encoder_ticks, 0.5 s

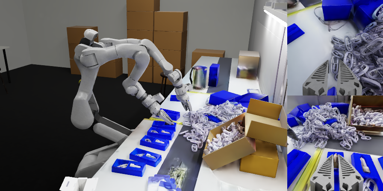R joints 35 4 -151 -129 158 71 -53, 364 -67 51, 72 -11 -68, -15 -99 0, 17. L joints -24 22 125 -79 -168 -12 60, 514 181 37, 36 26 -89, 58 -81 0, 40. Base. Camera 269 -1696 836, -5 94 -34, 100 5 0
2447,2090,328,577,3850,2855,1447,17,1770,2301,3475,1152,135,1915,2731,40,0,0,2048

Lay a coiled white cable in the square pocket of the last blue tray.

2442,2091,325,582,3850,2856,1452,28,1802,2305,3451,1168,166,1919,2738,40,0,0,2048
